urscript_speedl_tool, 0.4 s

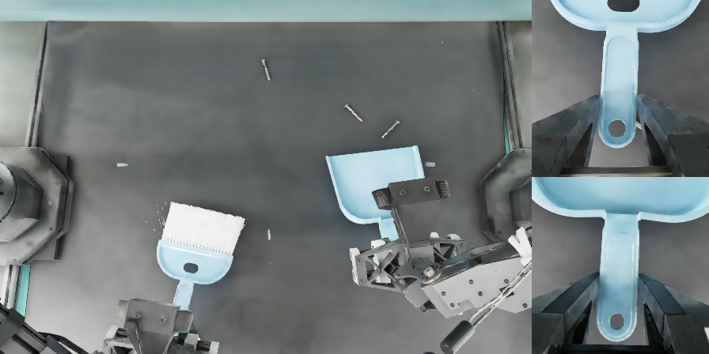R 181 737 93, -4 93 36, 99 -1 14, 24. L -151 744 -13, 6 82 57, 99 3 -15, 25. Camera 806, -2 96 27, 100 2 0

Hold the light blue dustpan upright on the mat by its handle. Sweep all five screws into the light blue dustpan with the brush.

speedl(in_tool([0.042, 0.139, 0.013, 0.22, -0.02, -0.59]), a=5) # right
rq_move(255) # right
speedl(in_tool([0.082, -0.002, 0.034, -0.25, -0.10, 0.38]), a=5) # left
rq_move(255) # left
